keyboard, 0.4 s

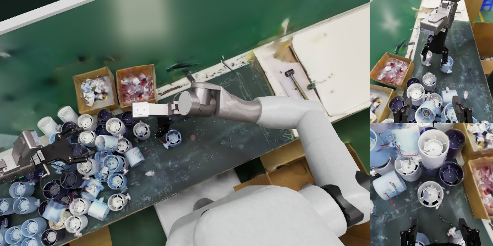R -102 890 213, -52 85 -1, -4 -1 100, 70. L -286 738 122, 75 50 43, 50 0 -86, 70. Camera 983, 0 97 23, 100 0 0

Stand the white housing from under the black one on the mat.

R> a13 f2 s6 e2 l1
